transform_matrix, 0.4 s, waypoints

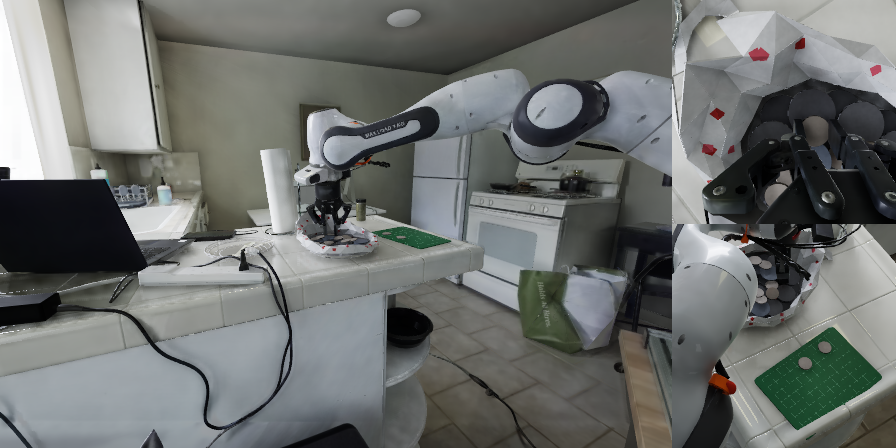R 806 80 32, 12 -19 -97, -85 -53 0, 28. Camera 230 694 237, 65 -73 -21, -75 -67 -2
matrix: 0.512 -0.851 0.118 0.806 -0.829 -0.525 -0.193 0.080 0.226 0.001 -0.974 0.032; gripper: 0.028

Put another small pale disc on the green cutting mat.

matrix: 0.504 -0.855 0.125 0.804 -0.830 -0.519 -0.206 0.074 0.241 0.000 -0.971 0.047; gripper: 0.019
